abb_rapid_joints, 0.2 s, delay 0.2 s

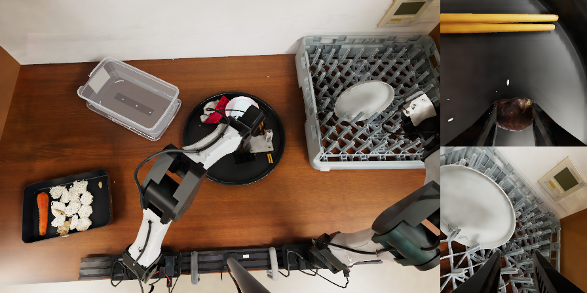R joints -48 97 67 -6 -40 -69, 386 -523 224, 89 -4 -45, 28 -73 63, 32. L joints -41 127 91 -43 9 41, 328 -72 27, 3 -25 -97, -99 -13 0, 34. Camera 26 34 897, 36 -2 -93, -5 -100 0
T_ROB_R: MoveAbsJ [-48.3,97.1,67.2,-6.2,-39.8,-69.3], vmax, fine, tool0;
T_ROB_R: g_MoveTo 31.9;
T_ROB_L: MoveAbsJ [-40.5,126.9,90.8,-42.8,8.6,40.8], vmax, fine, tool0;
T_ROB_L: g_MoveTo 33.7;

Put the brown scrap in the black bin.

T_ROB_R: g_MoveTo 31.8;
T_ROB_L: MoveAbsJ [-40.3,120.7,92.7,-48.6,8.4,40.5], vmax, fine, tool0;
T_ROB_L: g_MoveTo 31.7;
